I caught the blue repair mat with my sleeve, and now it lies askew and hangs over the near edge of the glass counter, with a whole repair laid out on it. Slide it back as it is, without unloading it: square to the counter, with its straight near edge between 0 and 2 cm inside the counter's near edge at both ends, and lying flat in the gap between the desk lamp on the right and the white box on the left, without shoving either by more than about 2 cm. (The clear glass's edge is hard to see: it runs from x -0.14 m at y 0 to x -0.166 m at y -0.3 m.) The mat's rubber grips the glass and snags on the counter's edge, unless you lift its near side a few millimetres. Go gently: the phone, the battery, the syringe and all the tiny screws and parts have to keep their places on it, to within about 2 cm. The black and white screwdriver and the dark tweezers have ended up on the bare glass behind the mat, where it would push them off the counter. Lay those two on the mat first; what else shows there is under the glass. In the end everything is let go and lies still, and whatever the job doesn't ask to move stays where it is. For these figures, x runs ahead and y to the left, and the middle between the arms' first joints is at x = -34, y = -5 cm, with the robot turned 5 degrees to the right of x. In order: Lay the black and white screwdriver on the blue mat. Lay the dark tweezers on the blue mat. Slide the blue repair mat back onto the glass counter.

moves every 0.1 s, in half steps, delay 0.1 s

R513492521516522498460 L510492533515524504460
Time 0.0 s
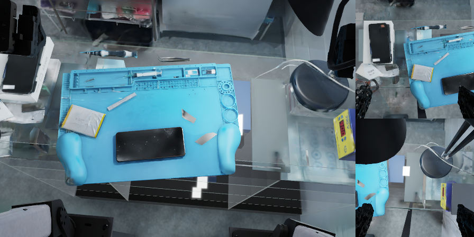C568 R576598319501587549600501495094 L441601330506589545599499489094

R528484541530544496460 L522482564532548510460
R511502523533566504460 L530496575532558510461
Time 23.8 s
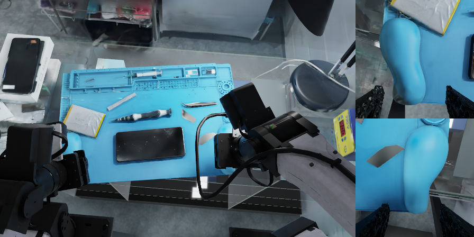C568 R536665300491598518600509502058 L448665295504591541598489514068

L501498504
L501498504
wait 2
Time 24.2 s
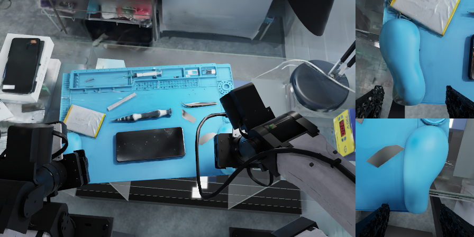C568 R536665300491598518600509502058 L448665295504591542598489514068

hold
hold
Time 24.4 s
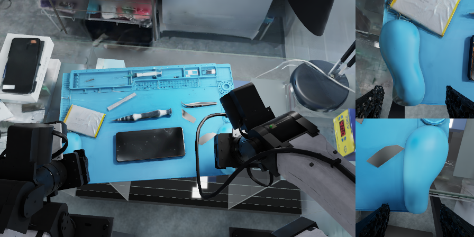C568 R536665300491598518600509502058 L448665295504591542598489514068

hold
R500510500496500497500 L500510498486502502500
R499522496489500493500 L497522496472502502500
R497530496483500492500 L496528497462500503500
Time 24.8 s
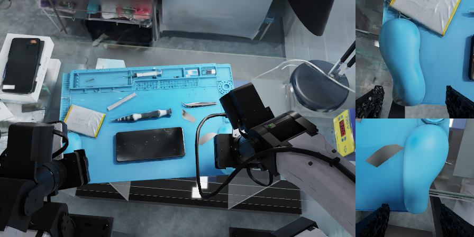C568 R537666299492598516600508502058 L448666294504593538598490515068

R494528499483500492500 L496520503466500502500
R491518505489502495500 L502504512480502501500
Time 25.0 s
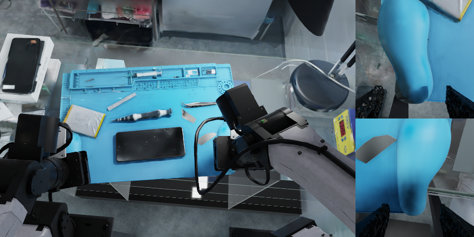C568 R537669298495600509600505501058 L447671292502597523598494517068

R489510508494502497500 L501496520488502500500
R489506509496502499500 L501494520488502502500
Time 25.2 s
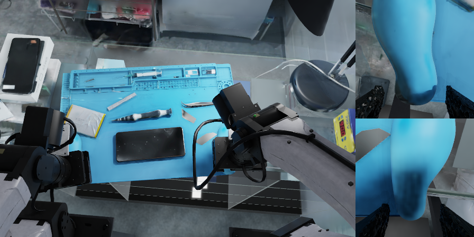C568 R538672297498600504600502501058 L447673291501599515599496517068

R489508509496502499500 L500498514484502500500
R489506508496500499500 L500496514486502502500
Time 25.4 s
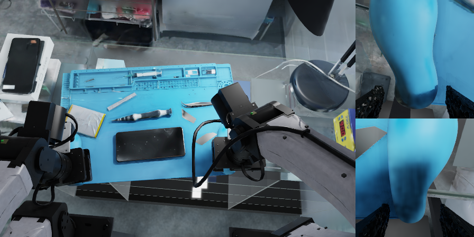C568 R538673297499600502600501500058 L447674292501599510599497517068

R487504508 L500498512488502502500
R487502510500500500500 L497498510490500501500
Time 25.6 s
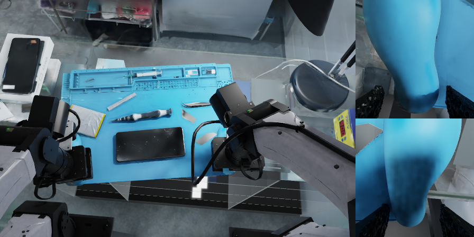C568 R538674297500600499600500500058 L447675292501600504599499517068

R487500510 L499496510492500501500
R487498512 L499492508
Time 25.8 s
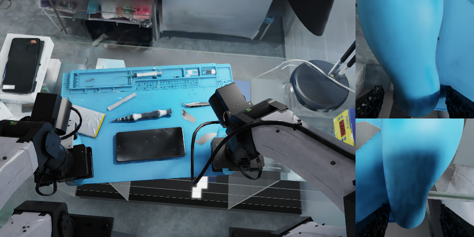C568 R538675297500600498600500500058 L447676292501600501599499517068

R485496512 L499494506
R485496512 L499494506
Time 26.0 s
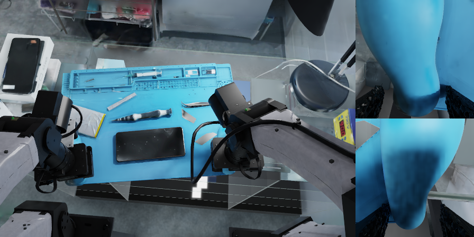C568 R538675297501600498600499500058 L447676292500600499599500517068

R485496512 L499494506
R485496512 L499494506
R487496512 L499494506
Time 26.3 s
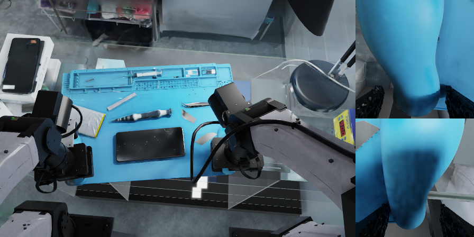C568 R538675297501600498600499500058 L447676292500600499599500517068

R491498511504500501460 L499494506500500500460
R497498506502502502460 L499494506500500500460
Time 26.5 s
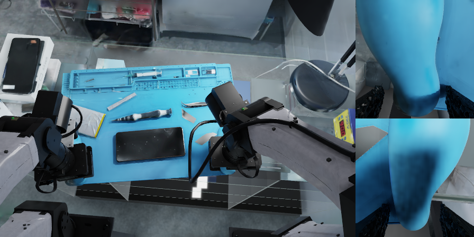C568 R537675297501600499600499500049 L447676292501600499599499517059

R498500502500500500461 L497492504500500500460
R498500502500500500465 L496494503500500502460
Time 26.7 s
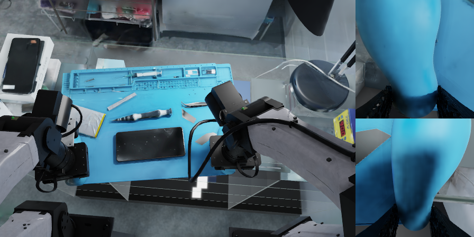C568 R536674298500600499600500500036 L447676292501600499599499517049

R500500502500500500465 L498494502500500500460
R500500502500500500465 L498494502498500500460
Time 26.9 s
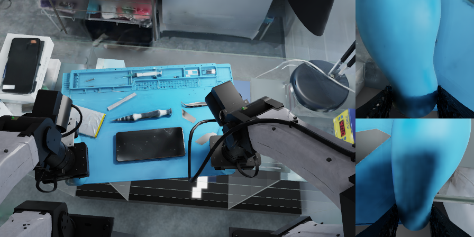C568 R536674298500600499600500500036 L447676292501600499599499517049

L498492502
L498492502
L499494504
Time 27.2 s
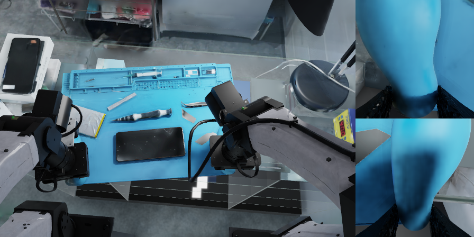C568 R536674298500600499600500500036 L447676292501600499599499517049

L499494504
L499494504
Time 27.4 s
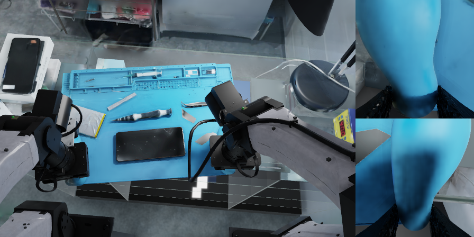C568 R536674298500600499600500500036 L447676292501600499599499517049

L499494504
L499494504
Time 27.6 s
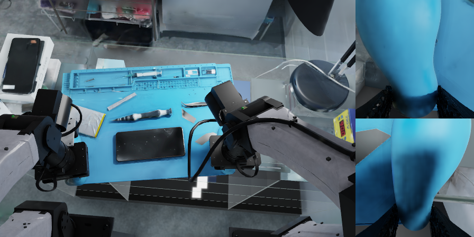C568 R536674298500600499600500500036 L447676292501600499599499516049

L499494504
L500494502
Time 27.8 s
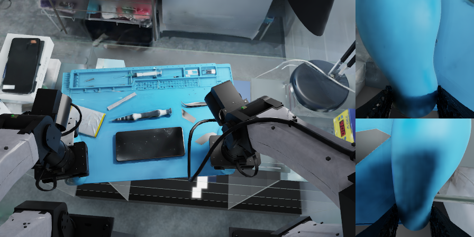C568 R536674298500600499600500500036 L447676293501600499599499516049

L500496502
L500496502
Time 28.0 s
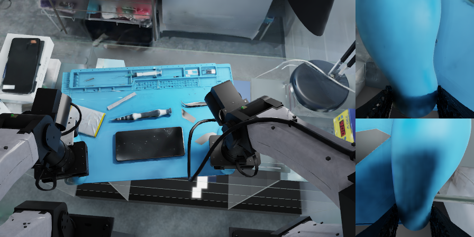C568 R536674298500600499600500500036 L447676293501600499599499516049

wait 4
R501494504502500502490 L501490504502500502490
R499488510504500503490 L499480506504500503490
R500486512507500505490 L499474508504500503490
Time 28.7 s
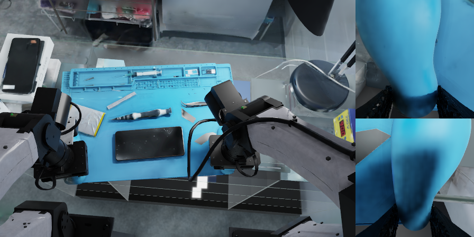C568 R536674298499600498600501499036 L447675293500600499599500516049

R500482516509498505490 L501472508506500503490
R502484514510500501490 L502482512506500501490
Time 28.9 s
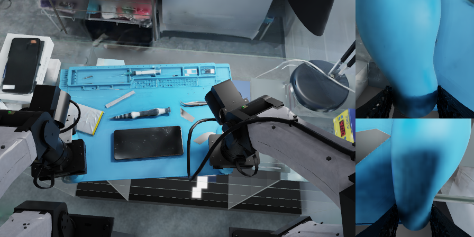C568 R535674298497600498600503499036 L446673293498600499599502516049

R502484514510500499490 L502490514
R498486516508502499490 L497494523506504499490
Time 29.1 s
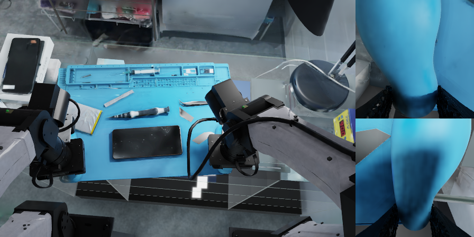C568 R534674298496600498600504499036 L445672293497600499599503516049

R494486517508506497490 L494496531506506497490
R490486519508508497490 L488496544504508497490
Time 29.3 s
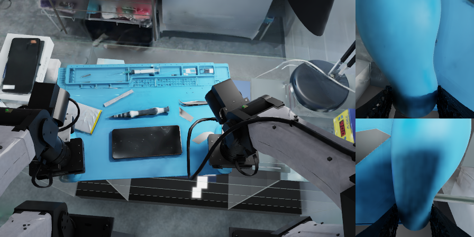C568 R534674298496600498600504499036 L445671294497600499599503516049

R487488522506512497490 L485500552504512497490
R487490526505512495490 L485502558506514497490
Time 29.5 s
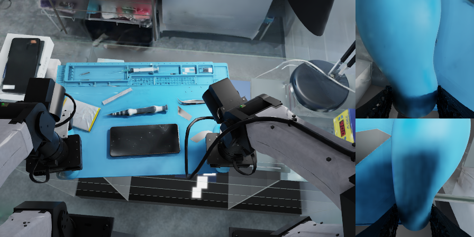C568 R533673299495600499600505498036 L443671296497600497599504514049

R486492528503512496490 L486506560506514497490
R488492530503514496490 L486506564508514497490
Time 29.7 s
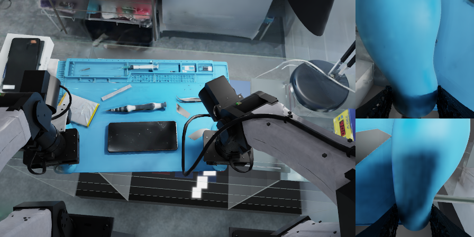C568 R531673300495600499600505496036 L442670299497600496599503512049

R488494532503514496490 L485506569508514497490
R490494532505514495490 L486506566508514497490
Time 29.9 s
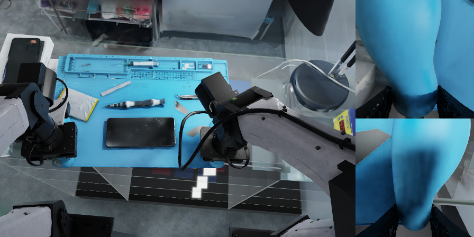C568 R530673302495600498600505493036 L440670302497600496599503510049

R492494529505514495490 L490506564508514497490
R497494523505510495490 L496506549508510497490
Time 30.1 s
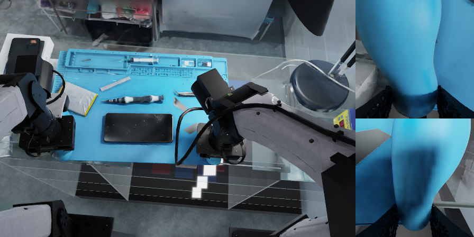C568 R528673303495600498599505491036 L439670306497600496600503507049

R499494522503510496490 L498506547508510497490
R501494524503508496490 L500506542508508497490
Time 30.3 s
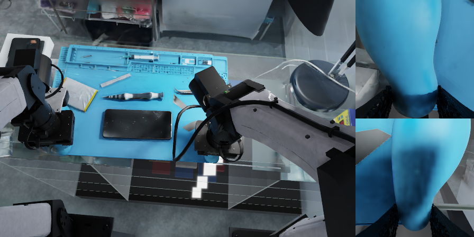C568 R527673304495600499599505489036 L438670309497600496600503505049

R499494524503508496490 L500506542508508497490
R501494522503506496490 L501508538506508497490
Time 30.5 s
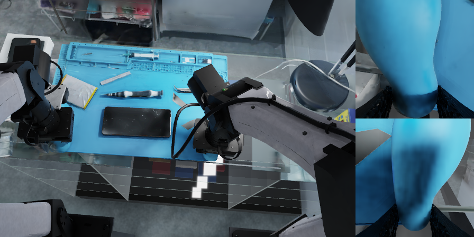C568 R526673305495600498599505488036 L437670311497600496600504504049

R503496520503506494490 L503508536505508495490
R503496520503506494490 L505508536505506495490
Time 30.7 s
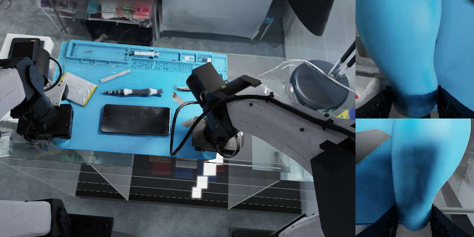C568 R526673306495600498599505487036 L437670313497600496600504503049

R505496520503506494490 L506508533505506495490
R507494519503504494490 L506508531505506495490
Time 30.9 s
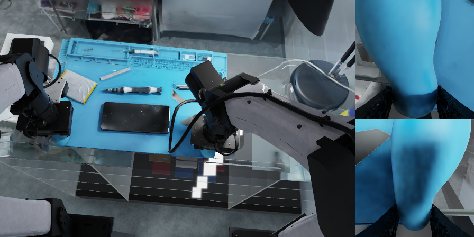C568 R525673307495600498599505486036 L436670314496600496600504502049

R508494517503504494490 L508508527505504495490
R510494515501504494490 L509508523505504495490
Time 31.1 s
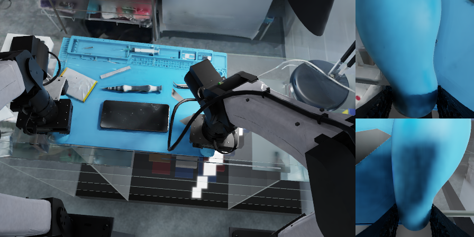C568 R525673308495600498599505486036 L436670316496600496600504502049

R509496511501502494490 L511508521505504495490
R511496511501502494490 L511508519505502495490
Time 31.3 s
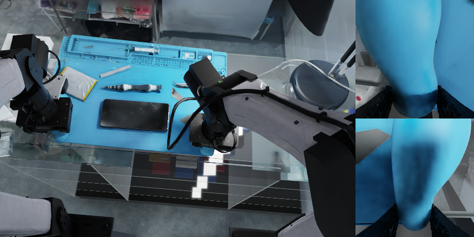C568 R525673308495600498599505485036 L436670316496600496600504502049

R511496509503502494490 L512510517505502495490
R511496509503502494490 L512510515505502495490
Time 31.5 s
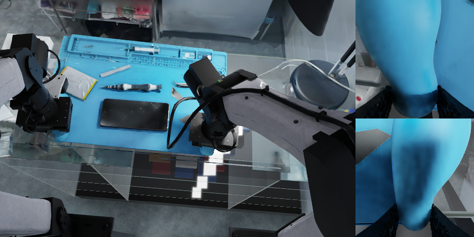C568 R525672308495600498599505485036 L436670317496600496600504501049

R511496509503502494490 L512510515505502495490
R511496509503502496490 L512508513503502496490
R511498507 L509508509
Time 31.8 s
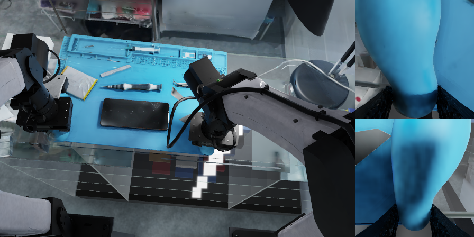C568 R525672309495600498599504485036 L436670317497600497600503501049

R508496503 L507504505
R506496503 L504502503
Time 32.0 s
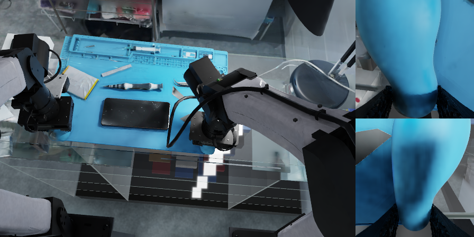C568 R525672309496600499599504485036 L436671318497600497600503501049

R504498501 L504500501
R504498501
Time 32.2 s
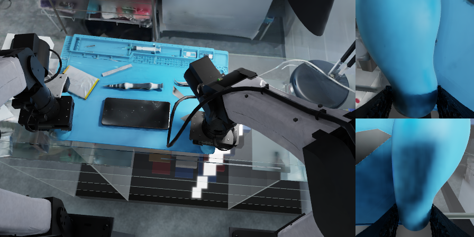C568 R525672309496600499599504485036 L437671318497600497600503501049

R504498499
R504498499
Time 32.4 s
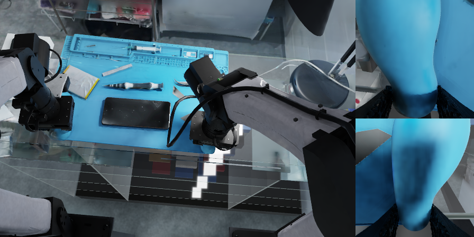C568 R526672310496600499599503485036 L437671318498600498600503501049

R504498499
R504498499
R504498499
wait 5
L501500496
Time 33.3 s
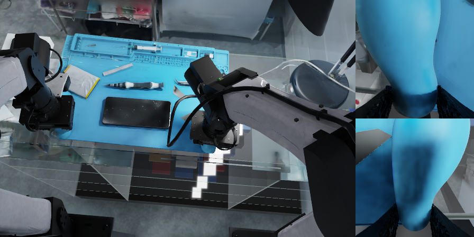C568 R526672310497600499599503485036 L437671319498600498600502501049

L499500496
R499506496498500498490 L499508496
